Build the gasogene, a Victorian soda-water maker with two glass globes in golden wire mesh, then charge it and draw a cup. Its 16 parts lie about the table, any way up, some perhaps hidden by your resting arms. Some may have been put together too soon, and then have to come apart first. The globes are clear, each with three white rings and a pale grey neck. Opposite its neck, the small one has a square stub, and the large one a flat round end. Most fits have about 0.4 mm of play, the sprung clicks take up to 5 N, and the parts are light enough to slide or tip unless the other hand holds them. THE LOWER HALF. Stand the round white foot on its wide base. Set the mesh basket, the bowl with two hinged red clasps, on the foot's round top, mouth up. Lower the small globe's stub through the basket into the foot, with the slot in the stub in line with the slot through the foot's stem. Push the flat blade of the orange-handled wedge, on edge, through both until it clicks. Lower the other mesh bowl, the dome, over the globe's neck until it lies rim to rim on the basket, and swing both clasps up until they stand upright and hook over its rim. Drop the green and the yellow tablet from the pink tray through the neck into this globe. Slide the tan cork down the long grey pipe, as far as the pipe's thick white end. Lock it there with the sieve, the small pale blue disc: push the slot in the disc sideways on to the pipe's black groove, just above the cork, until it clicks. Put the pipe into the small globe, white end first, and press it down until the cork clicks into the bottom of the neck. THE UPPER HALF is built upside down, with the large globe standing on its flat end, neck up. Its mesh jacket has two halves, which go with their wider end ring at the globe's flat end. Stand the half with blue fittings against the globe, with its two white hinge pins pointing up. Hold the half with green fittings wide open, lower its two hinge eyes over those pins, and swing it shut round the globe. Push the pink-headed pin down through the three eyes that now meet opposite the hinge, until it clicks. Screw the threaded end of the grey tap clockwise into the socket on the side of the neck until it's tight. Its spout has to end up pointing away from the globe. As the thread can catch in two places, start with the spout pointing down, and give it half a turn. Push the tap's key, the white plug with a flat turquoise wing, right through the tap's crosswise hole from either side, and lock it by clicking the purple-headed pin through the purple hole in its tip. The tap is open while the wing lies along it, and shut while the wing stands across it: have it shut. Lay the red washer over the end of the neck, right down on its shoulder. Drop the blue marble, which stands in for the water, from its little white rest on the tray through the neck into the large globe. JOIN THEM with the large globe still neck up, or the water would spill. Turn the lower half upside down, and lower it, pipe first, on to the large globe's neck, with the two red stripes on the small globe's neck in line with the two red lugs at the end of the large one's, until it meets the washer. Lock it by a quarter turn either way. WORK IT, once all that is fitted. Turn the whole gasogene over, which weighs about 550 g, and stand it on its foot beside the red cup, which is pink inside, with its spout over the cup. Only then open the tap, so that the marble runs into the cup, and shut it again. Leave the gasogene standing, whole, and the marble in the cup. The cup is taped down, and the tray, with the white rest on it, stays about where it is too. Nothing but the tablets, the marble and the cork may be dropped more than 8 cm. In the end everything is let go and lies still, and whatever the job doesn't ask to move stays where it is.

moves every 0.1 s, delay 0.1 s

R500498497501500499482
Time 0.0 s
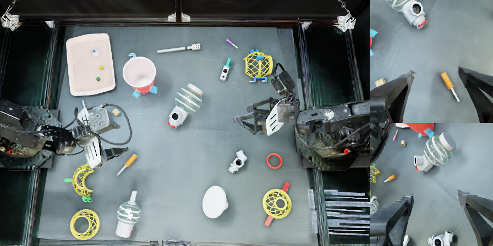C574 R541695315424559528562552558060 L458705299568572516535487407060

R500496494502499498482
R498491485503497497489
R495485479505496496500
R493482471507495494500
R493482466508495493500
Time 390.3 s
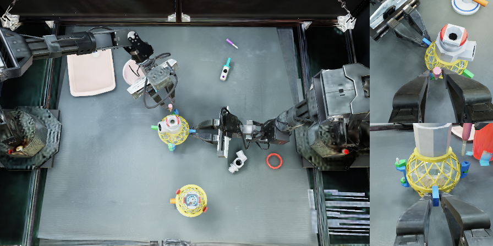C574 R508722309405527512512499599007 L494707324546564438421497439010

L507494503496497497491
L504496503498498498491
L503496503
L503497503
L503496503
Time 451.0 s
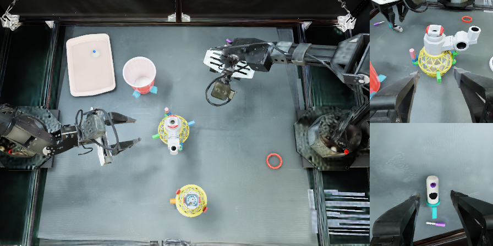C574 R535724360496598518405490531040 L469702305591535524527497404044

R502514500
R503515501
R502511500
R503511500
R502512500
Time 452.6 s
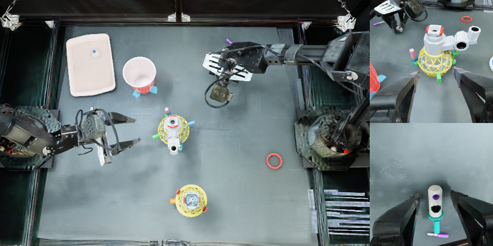C574 R535731361497598518405491531040 L469702305591535524527497404044

hold
R500501500500500500460
R500501500500500500460
R500500500500500501474
R500499500500500501482
R500500500500500500482
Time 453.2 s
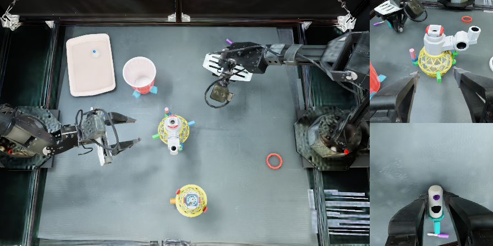C574 R535731361497598518405491531019 L469702305591535524527497404044

R500499500500500500482
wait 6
R500493500
R500487500
R499478500
R497470502
R494469503
R493471504501499503490
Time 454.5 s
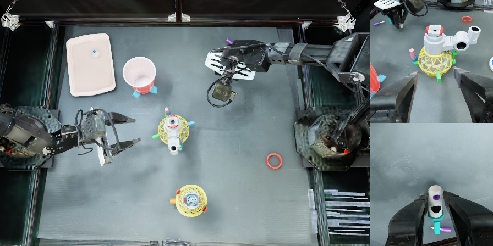C574 R537726360500599517405494531019 L469702305591535524527497404044

R493480504501499503490
R493486504
R493490505502500503490
R493491504502500503490
R493491504502500503490
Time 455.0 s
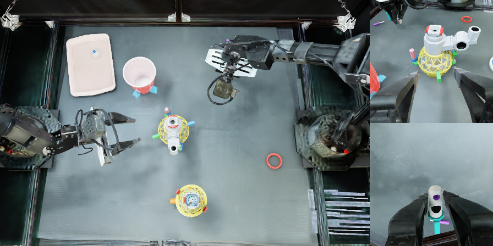C574 R537722360499599516405494531019 L469702305591535524527497404044

R493491504
R494493503
R497496502
R498498501
R499499501
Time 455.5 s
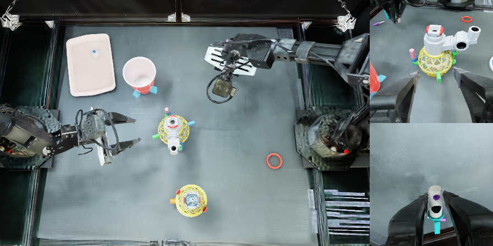C574 R535720361497598518405491531019 L469702305591535524527497404044

hold
hold
hold
R496495496500496499490 L506496498500504502483
R492490491501493499490 L511493494500508504483
R481478480503484497490 L519480495502517508490
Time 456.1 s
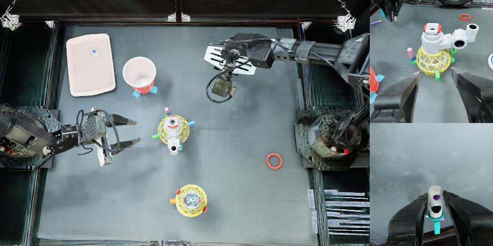C574 R535719361497598518405491530019 L469703304590537521523497403033

R472469470504476496490 L524469495504524510500
R463464461505468495490 L516462504508527513500
R460463457505465495490 L510463502507524507500
R474476471504477497490 L504469501503517505500
R489488486502490498490 L500478506505509506500
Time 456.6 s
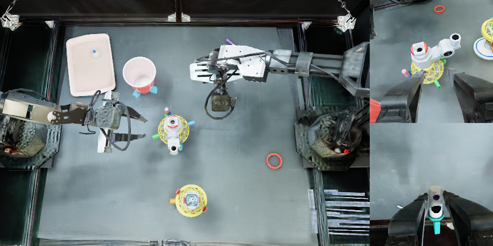C574 R520705345493597523401496487019 L476692303585551491486506401027

R483486483503484497490 L488478520514512511500
R469477470505472495490 L479472534521517514500
R461476457506466494490 L478474535518513513500
R461480454506466494490 L482479526511508509500
R466486462505470494490 L491485512505504504500
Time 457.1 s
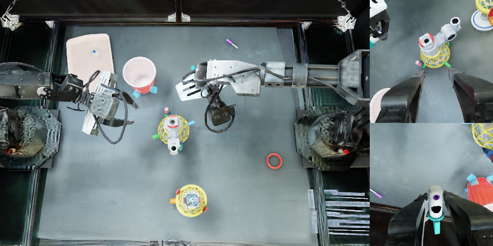C574 R509696332488596526413503452019 L468685313571569488464521409027

R470489468505474494490 L498488506
R473492472505477495490 L501491503
R474494472504477495490 L502491502
R483498481503485496490 L503491502
R493501492502493497490 L503491502
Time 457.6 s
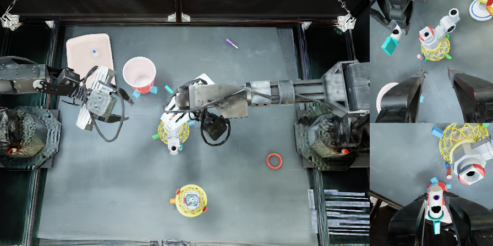C574 R498691321484595527433510426019 L466683314569571488462522410027

R499503498 L502494501
R500503500 L501496500
R500503499 L501498500
R500503499
R490502490502491498490
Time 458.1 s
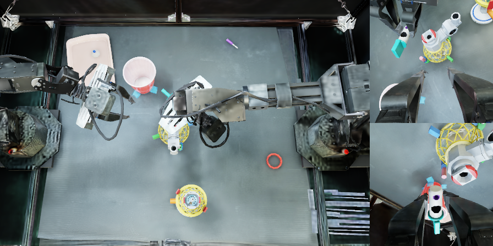C574 R497691320485595528436512424019 L467682315571570488463522410027

R481498480503483497490
R475498472503479497490
R475498470503479497490
R481500477503483498490
R486500484502488498490
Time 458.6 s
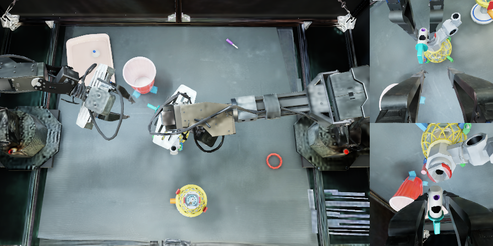C574 R489690311482594528458518411019 L467682315571570488463522410027

R492500492501494499490
R496499497
hold
hold
hold
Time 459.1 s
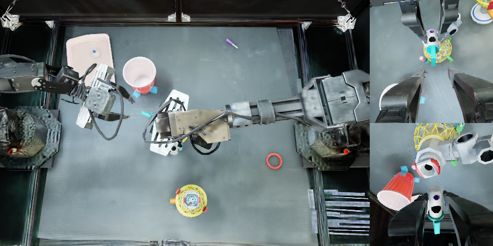C574 R486691308481594527465519409019 L467682315571570488463522410027

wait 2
L503502500
L506504500
L511510499
L514512498
L512509497500501500500
L510508496
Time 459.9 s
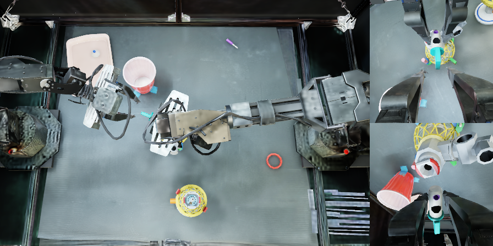C574 R486690308481594527465519408019 L470685316571570489464523409027

L510507496
L509507495
L508506495
L507506495
L506506495
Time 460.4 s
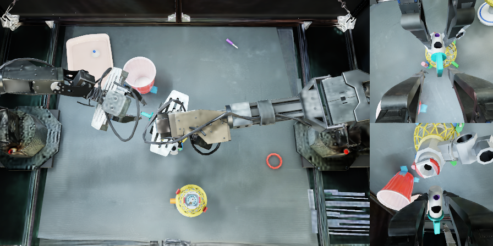C574 R486690308481594527465519408019 L474688315571570489464523410027

L506505495
L505504496
L504503496
L502501496
L501501496
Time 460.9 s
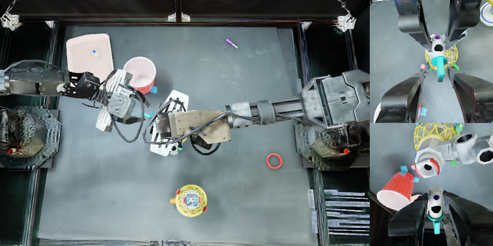C574 R486690308481594527465519408019 L476690315571570489464523410027

L501500497
L501500496
L501500496
L500500497
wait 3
L500500499500501499473
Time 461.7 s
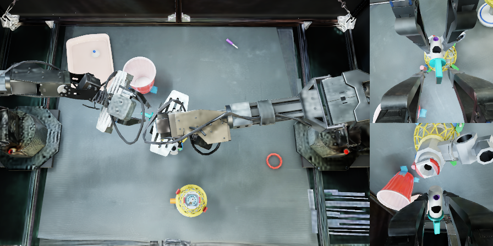C574 R486690308481594527465519408019 L476690314571570488463523410027

L500500500500501500473
L500501501500500500486
L500501501500500500494
L500501501500500500494
L500501501500500500494
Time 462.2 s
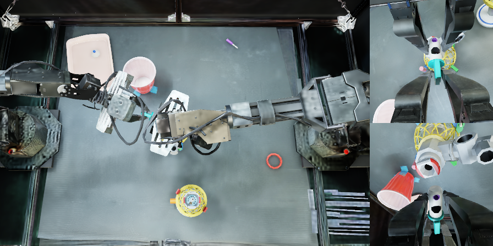C574 R486690308481594528465520408019 L476690314571569488462523410007

hold
hold
hold
hold
hold
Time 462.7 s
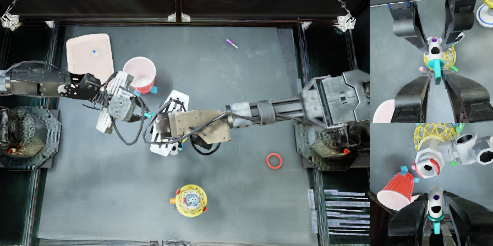C574 R486690308481594527465520408019 L477690314571569487462523410007

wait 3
R500500501500500500514
R500499501500500500510
R500500500500500500508
hold
R502496500
R502493499
R504482495
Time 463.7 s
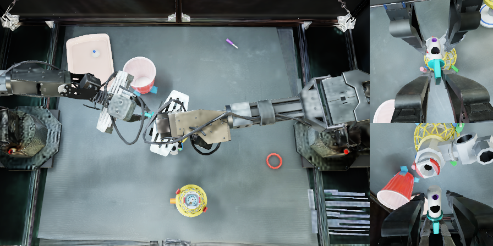C574 R486690308481594528465520408028 L477690314571569488462523410007

R505472491
R505467489
R504467487
R503478491
R502487495
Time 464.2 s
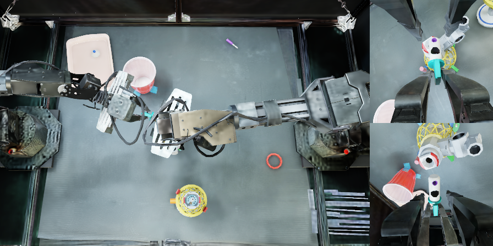C574 R488680305482594528465520409028 L477690314571569488462523410007

R501493497
R501495498
R500495498
R500495498
R500496498
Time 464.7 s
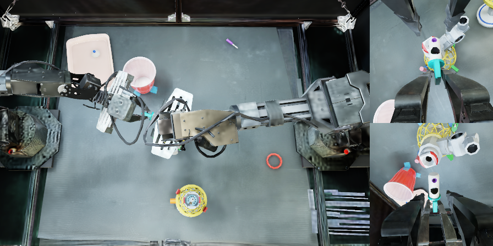C574 R488680305481594528465520409028 L477690314571569488462523410007

R500498498
R500498498
hold
hold
hold
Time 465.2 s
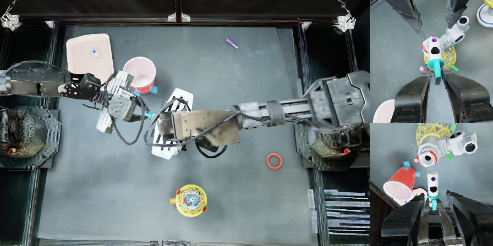C574 R488679304481594527465519408028 L477690314571569488462523410007

L501498502499496498493
L503496503497492496493
L504493503493485490493
L505492501489480486493
L500497484481481484493
L493506480478486484493
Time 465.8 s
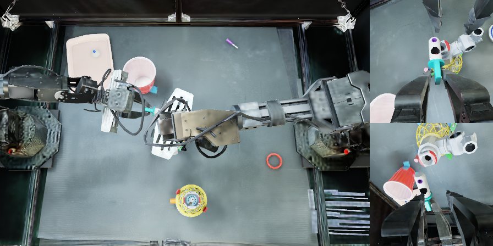C574 R488679304481594527465519408028 L478689315580560496485515402007

L488513490483484490494
L489513499485484491494
L492508494486489490494
L494504477485500489494
L487514466482506491494
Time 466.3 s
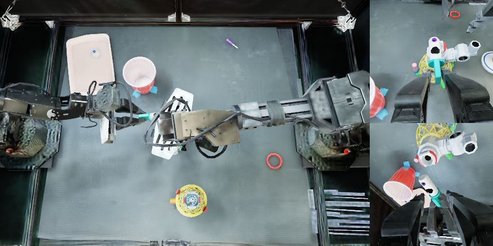C574 R488679304481594527465519408028 L475694311588547504510489401007

L479526457478508493494
L476536453478510498493
L477539459483510503493
L491529475491507504493
L502519484495504503493
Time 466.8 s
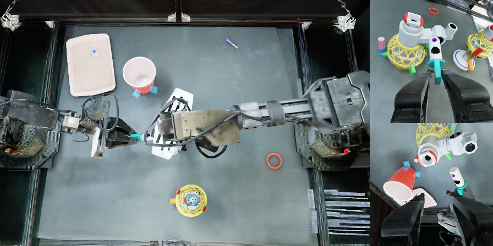C574 R488679304481594527465519408028 L469706296590541486505458409007

L508511491498503502493
L510504494
R501503501497504499532 L509498496
R502505502495508498532 L506497497
R503510506489516496520 L503497498
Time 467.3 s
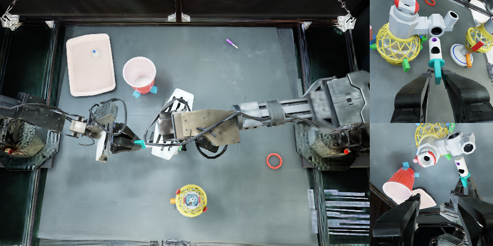C574 R489678303481595526464518409048 L471709294589543483504457410007

R504518511485523493500 L502498498
R504523514482527491500 L502498498
R504524514481527491500 L502498498
R504523512482526491500 L502498498
R504521510482525492500 L501499498
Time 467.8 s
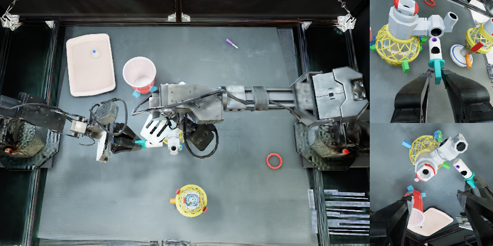C574 R490684307496600504433501426059 L471709294589543483504457410007

R504521508482525492500
R503521508482525492500
R503520509482525492500
R503520509482525492500
R504520509482525492500
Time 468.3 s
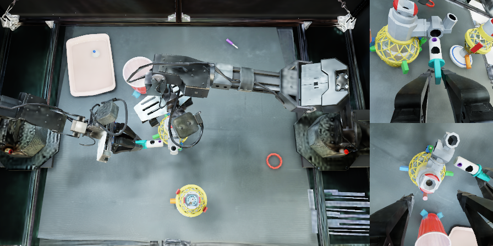C574 R491689311502598479411492455059 L471709294589542483503457410007

R505521508482524491500
R505522508482524491500
R505522507482523491500
R504519505486518493500
R504516503489514494500
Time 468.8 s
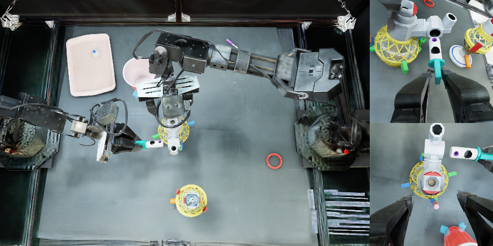C574 R492694315500591458401493485059 L471708294589542483503457410007

R503513501493508495500
R503511499495504496500
R503509500497503496500
R503509500497503496500
R503509500498502497500
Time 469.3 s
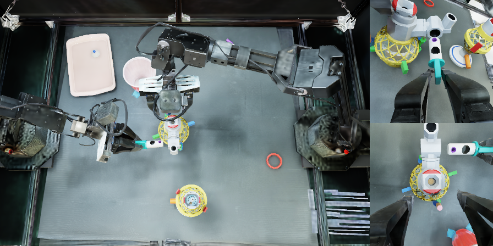C574 R492696315498588453400495493059 L471708294589542483503457410007

R503509500498502497500
R502507501498502498500
R501504501
R501502501
hold
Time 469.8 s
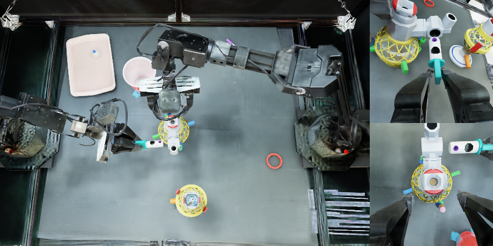C574 R493698315500587451400497495059 L471708294589542483503457410007

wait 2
R501503498
R501506496
R501510492501499500500
R500512489
R500508490
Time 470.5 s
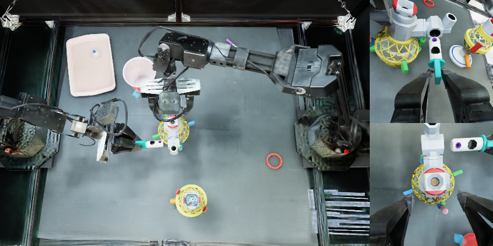C574 R493702315500587451400498497059 L471708294589542483503457410007

R500507490
R500507491
R500506492
R500504493
R500504493
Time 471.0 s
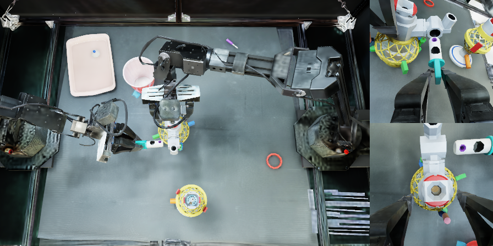C574 R493705313500587451400498497059 L471708294589542483503457410007

R500504492
R500504492
R500503492
R500502493
R500499495
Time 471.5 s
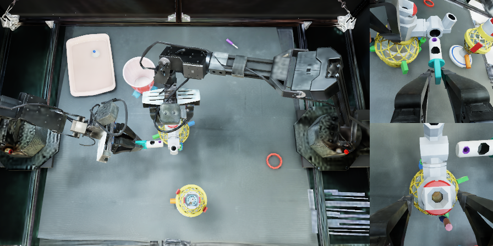C574 R493708311500587451400498497059 L471708294589542483503457410007

R499498496
R500498496
R499498496
R499497496
R500498496
R500498498
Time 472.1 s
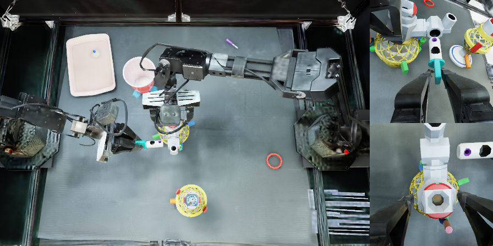C574 R493709310500587451400498496059 L471708294589542483503457410007

R499497499
R499497500
R500497500
hold
R500498500
R500498500
R500498500
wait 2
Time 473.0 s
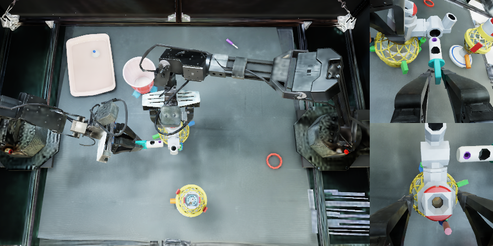C574 R493708310500587451400497495059 L471709294589542483503457410007

hold
R500500500500500499460
R500501500500500499460
R499500500500500500460
R499500500500500500460
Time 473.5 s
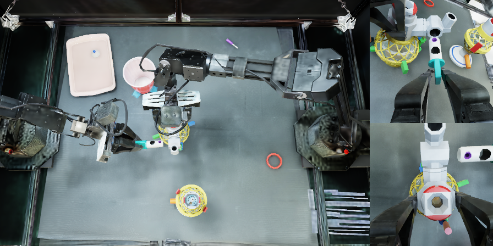C574 R494708310500587451400498495046 L471709294589542483503457410007

R499500500500500500460
hold
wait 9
L500499499
L500499498501499501493
L501499498
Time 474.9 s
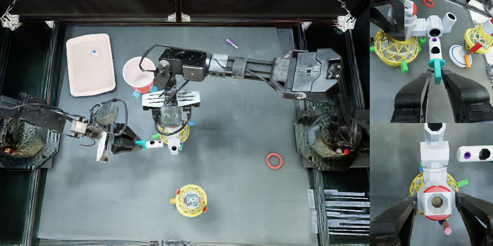C574 R493708310501588452400498495046 L471709294589543483504457410007

L502498498
L505497500
L506497501
L506498501
L507499501
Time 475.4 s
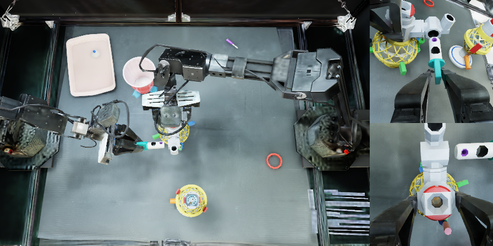C574 R493708310501587452400498495046 L473708293589543483504458409007

L506500501
L505500502
L503500502
L502500502
L501501503
